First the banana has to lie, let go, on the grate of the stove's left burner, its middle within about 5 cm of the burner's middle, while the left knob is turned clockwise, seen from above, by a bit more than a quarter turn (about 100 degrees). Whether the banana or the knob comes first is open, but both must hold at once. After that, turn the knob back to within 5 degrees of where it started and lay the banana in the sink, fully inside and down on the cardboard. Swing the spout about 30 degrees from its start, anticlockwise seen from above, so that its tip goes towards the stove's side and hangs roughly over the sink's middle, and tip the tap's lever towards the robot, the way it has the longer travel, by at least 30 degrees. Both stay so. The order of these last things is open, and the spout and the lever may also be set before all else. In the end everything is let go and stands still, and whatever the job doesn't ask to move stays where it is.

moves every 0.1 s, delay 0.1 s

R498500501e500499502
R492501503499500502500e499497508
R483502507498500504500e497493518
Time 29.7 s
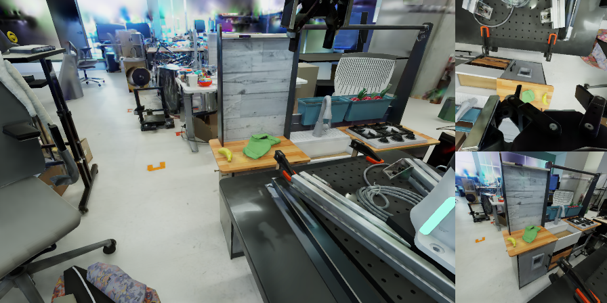C528 R544513386501600508407504463085e599409281

R472503513497500507500e494489531
R460504520496501510500e490485545
R451508527494502511500e484483559
R444513534493503512500e477483571
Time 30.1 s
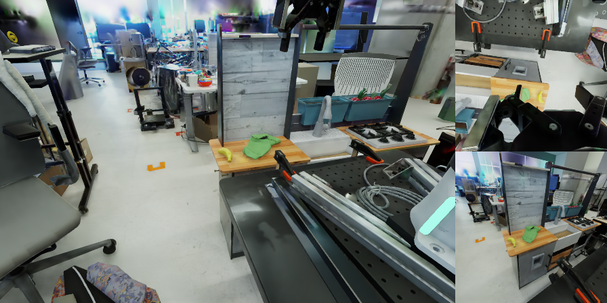C528 R538514388495600507407498463085e598407287

R439520540492505512500e469486581
R437529546492506512500e462491589
R436539552492508511500e453498593
R438550556493509509500e445507595
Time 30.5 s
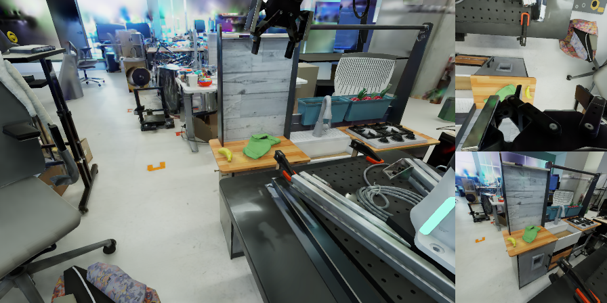C528 R522519397484599502406485468085e591404306

R442560560494510507500e438517594
R446571562496511504500e432528591
R453580564498511502500e427539585
R460588564500511499500e423549577
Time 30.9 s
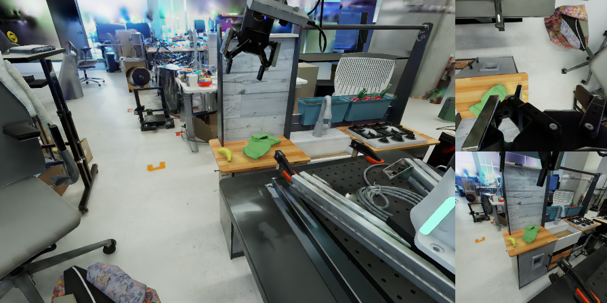C528 R508535411477597499405477479085e576407329

R467594562503511497500e421558567
R475597560506510495500e422566556
R483597557508509493500e425572545
R490594553510507492500e429576535
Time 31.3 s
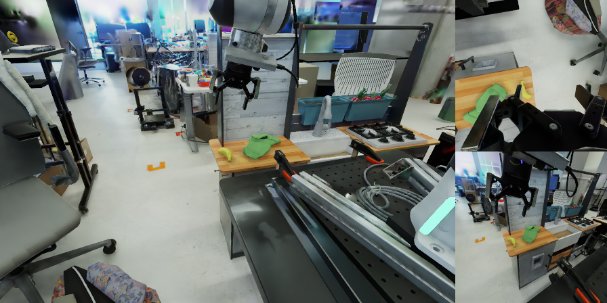C528 R500561426480598503402480490085e556421348

R495588550512506492500e435577525
R498581546513504491500e442577517
R501572542513502491500e450574510
R502563537513501492500e458569505
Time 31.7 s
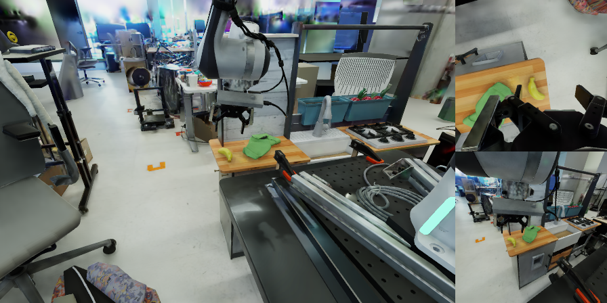C528 R501587437490599513401490495085e539441356

R503552533512501493500e465562501
R502541528511500494500e472553498
R501530524510500496500e479542497
R499519519508500498500e486530497
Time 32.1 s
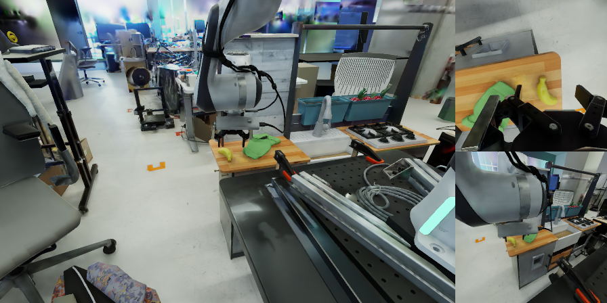C528 R503603444497598522400498495085e529457357

R498509514505500499500e491518498
R497502511503500500500
R497498509
R498497507
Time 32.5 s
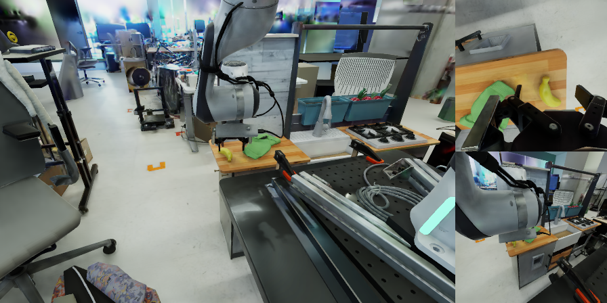C528 R503607446499597526400500495085e526463357

R498497506
R499498504
R499499504
R499500502
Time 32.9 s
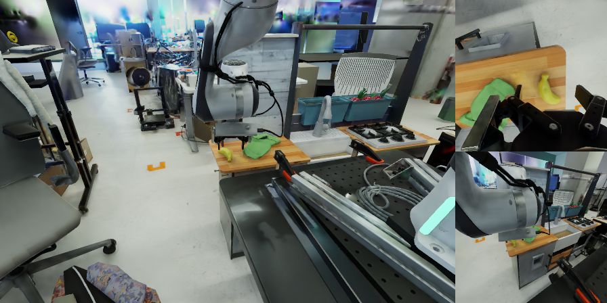C528 R503607447499596527400500496085e526463357

hold
hold
hold
hold
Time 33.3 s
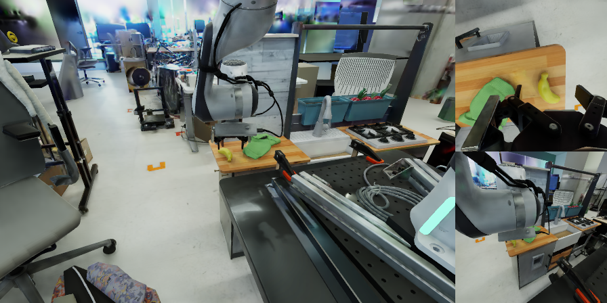C528 R502607448499596527400500496085e526464357

hold
hold
R500507503500499500460
R500515506500499500460
R500522509500499500460
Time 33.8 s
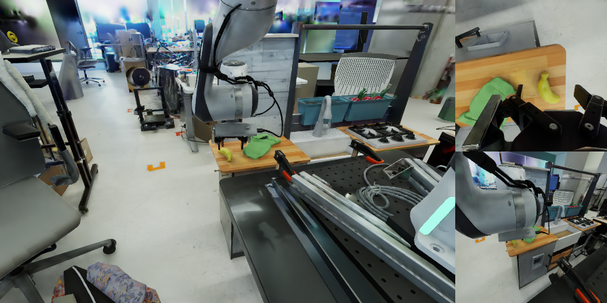C528 R502607448499596527400500495077e526465357

R500527511500500500464
R499529513500500501473
R498530513500500501482
R497526511500500502491
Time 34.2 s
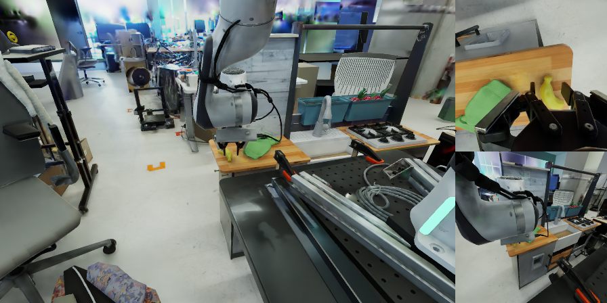C528 R503614450500596528400502494041e526471358

R496522509
R495518507
R495514506
R495509505
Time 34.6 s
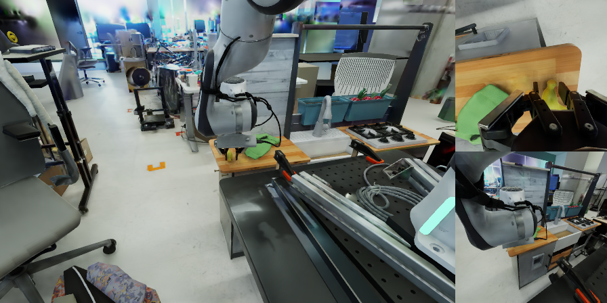C528 R503620452500596528400502494036e526477360

R496506503
R497503502499501502464
R497502501499501502464
R497501501499501502467
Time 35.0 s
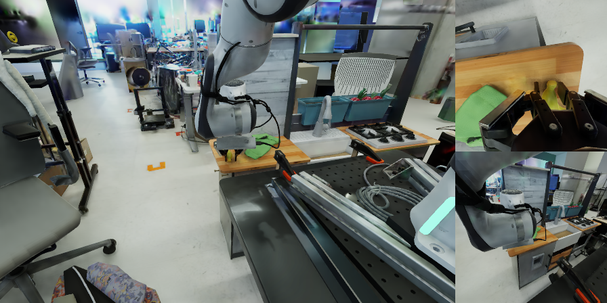C528 R503621453500596528400502493028e526479361

R498502500499501501476
R499502500499501501484
R499502499499501501486
R500501498499500500487
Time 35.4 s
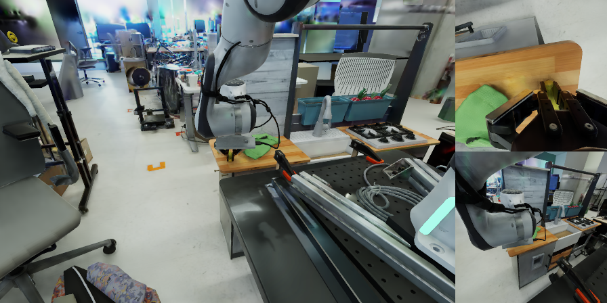C528 R502621454499596528400500494014e527479362

R500501498499500500487
R500501497
R500501497
R500501497
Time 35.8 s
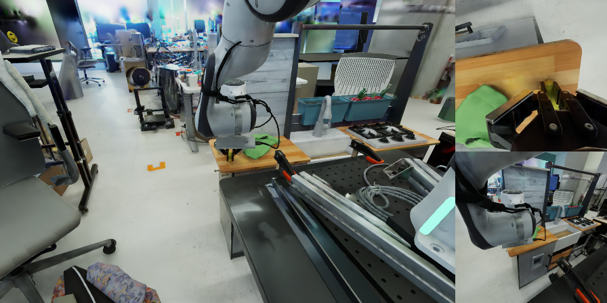C528 R502621454498596528400500494014e527479362

R500501497
R500501497
R500501497
R500501497
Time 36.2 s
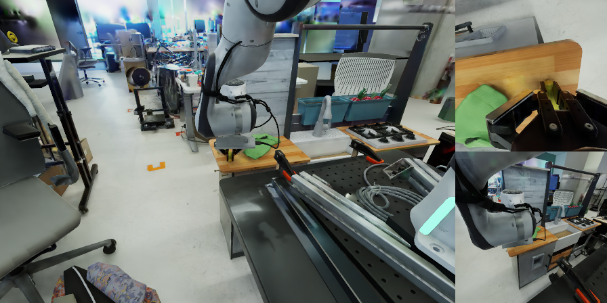C528 R502621454498596528400500494014e527478362

R500501497
R500501497
R500501497
R500501497
R500501497
R500501497
R500501497
R501501497
R500501497
R500501497
R501484495
R502468493
R511455492
R520444492500501499490
R544443493501504499490
R565447494501506498490
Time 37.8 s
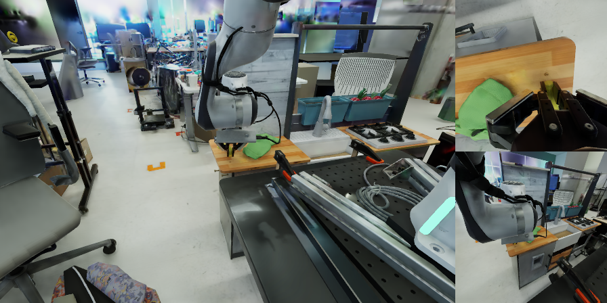C528 R503614453498596527400499496014e528472362

R586453496502508498490
R597458497502509499490
R599460496502510500490
R598460496502510500490
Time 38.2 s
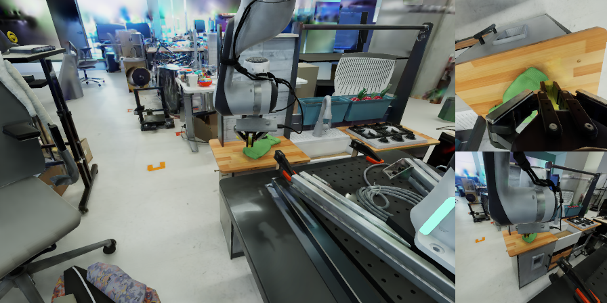C528 R526604454502596529400501504013e535459365

R595460496502509500490
R593459495503509500490
R591462497503509501490
R592465498503510500490
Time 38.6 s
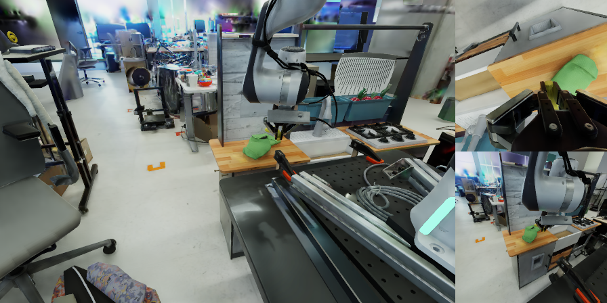C528 R554596456505595530401501515013e550448372

R592469503503510500490
R592473506503510499490
R591479510504512499490
R590483513505514498490
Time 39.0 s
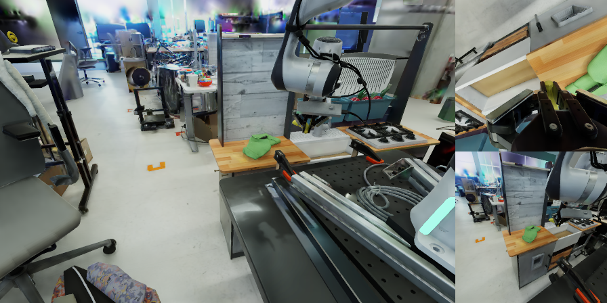C528 R581590458508594532403500526013e567442376

R590489518505515497490
R589494524506515496490
R589499531506515495490
R591505535506516495490
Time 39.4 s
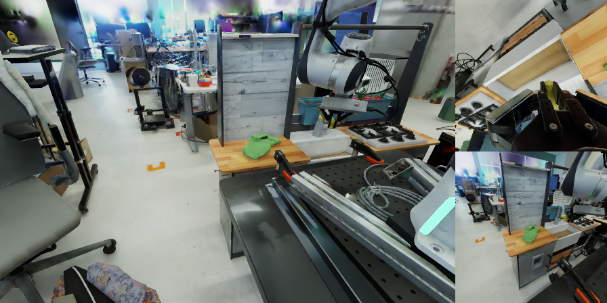C528 R607587463514593534409499541013e580442380

R591511538506517495490
R589515540505518496490
R584518543505518496490
R580519547506517496490
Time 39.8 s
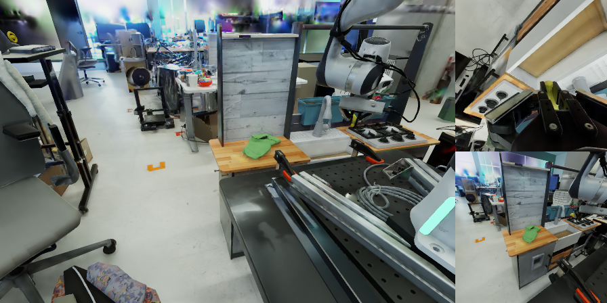C528 R633589471523591535416500555013e586451385

R571522551507513495490
R564524554507509495490
R557528557508507495490
R553531560508505495490
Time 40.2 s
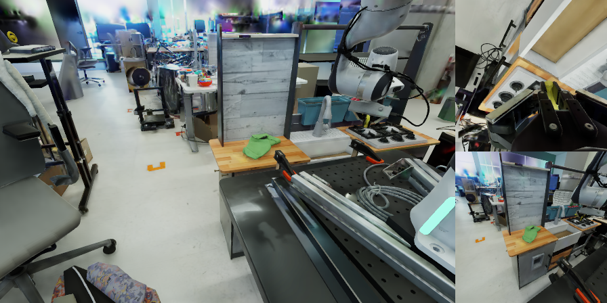C528 R654594482530588536424500565013e590466390

R549533563508504495490
R545534565508503495490
R530524552506501495490
R515516538505498496490
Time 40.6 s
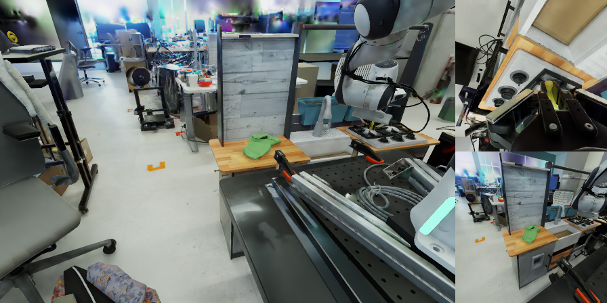C528 R669603495535586538429498570013e596487392

R501507526503497497490
R496499520502497498490
R497493516501498498490
R498491513
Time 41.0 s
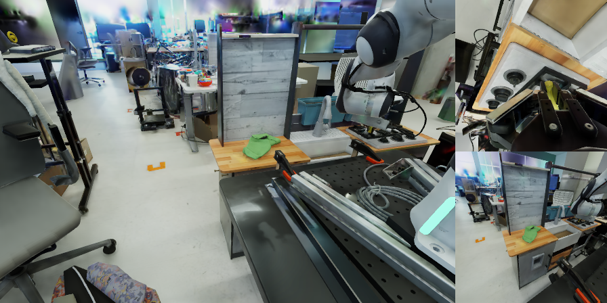C528 R671608501536584541428497570013e599498391

R499493508
R498497503
R498501500
R499503498
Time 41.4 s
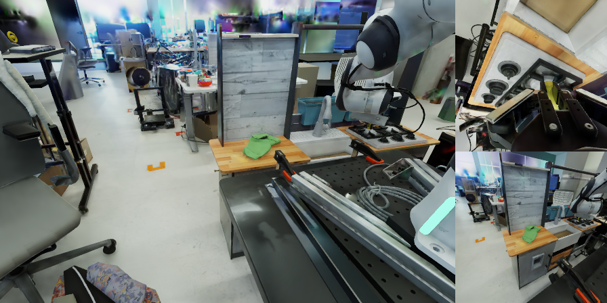C528 R671605504537583542427498569013e599500391

R500502498
R501500498
R501499499
R501498500
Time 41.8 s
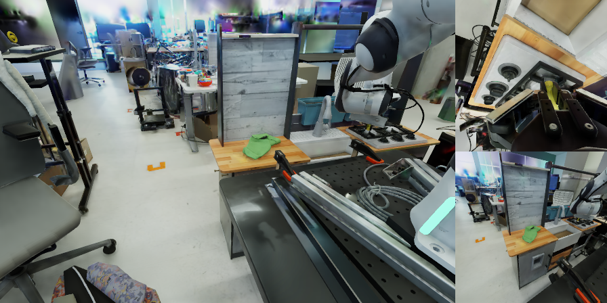C528 R671606503537583541427499569013e598501390

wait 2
R501505503
R502512506
R503517507
R504520507
R504519506
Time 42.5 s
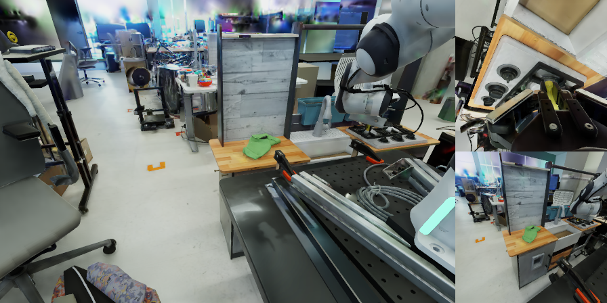C528 R671608504537584541428498570013e599503390

R503516505
R502511505
R501506504
R501503504500499500517e510504497
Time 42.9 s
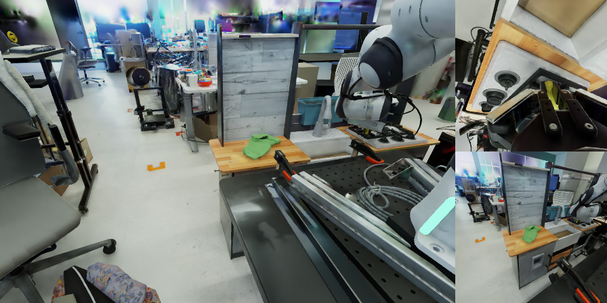C528 R672612505537583541428498570013e602509388

R502501503500499500517e509501498
R502501502500499500517
R502500501501499501509
hold
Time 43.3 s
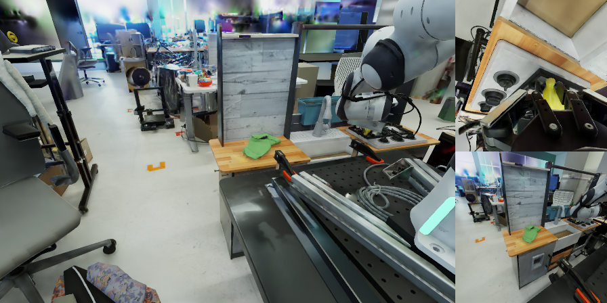C528 R672613505537583541428499569029e603510388

hold
hold
R499498501
hold
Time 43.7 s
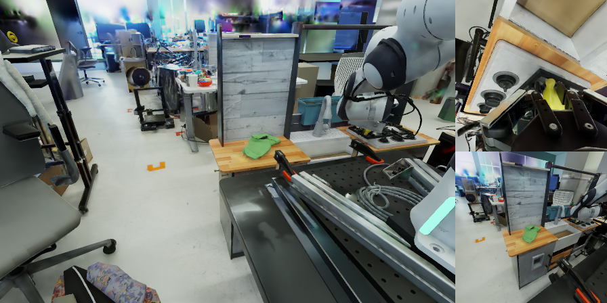C528 R672613505536583542428497569030e604510387

hold
hold
R501500498
R501501498
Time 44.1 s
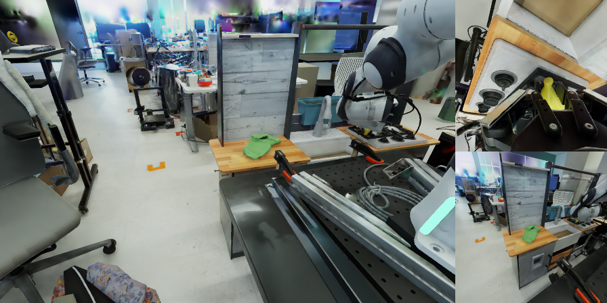C528 R672613506536583542427497569030e604510387

R501501498
R501500498
hold
hold
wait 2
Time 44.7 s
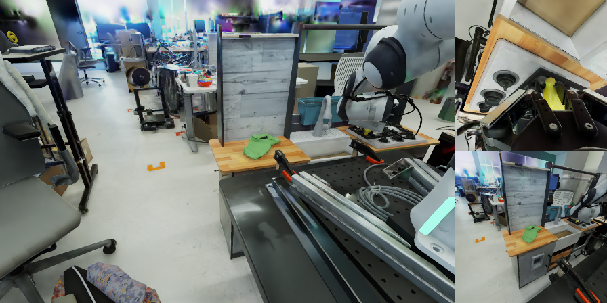C528 R672613505537583542427497569030e604509387

hold
R495489495500501500515
R491478491500501500515
R486468486499501500512
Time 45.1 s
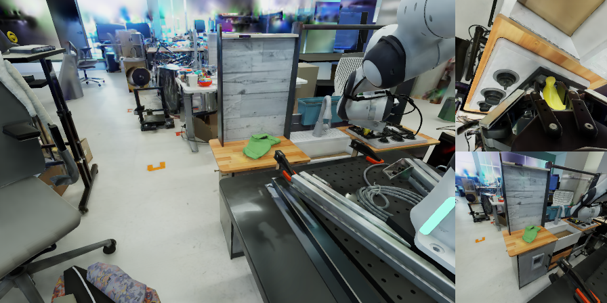C528 R672612505537583543427497568037e603507388

R483462482
R486470483
R492481484
R498491486
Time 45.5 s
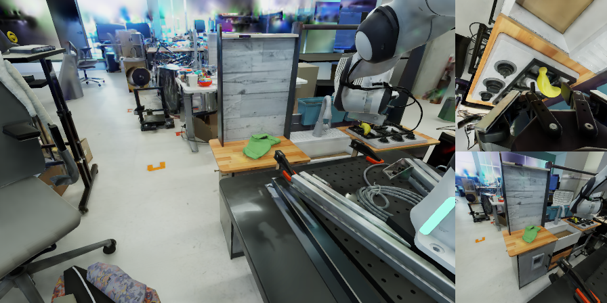C528 R668603504537583543426498568045e598496391

R503497489
R506499492
R506499496
R504498499
